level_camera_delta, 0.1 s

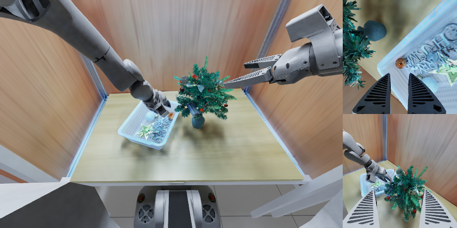R 214 228 406, -52 57 63, 69 -14 71, 119. L -40 542 583, 25 82 51, -77 49 -41, 48. Base. Head 0 45. Camera 679, -1 71 71, 100 1 0

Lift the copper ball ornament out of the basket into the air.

R500500500500500500500 L501511499501502501501 E500499
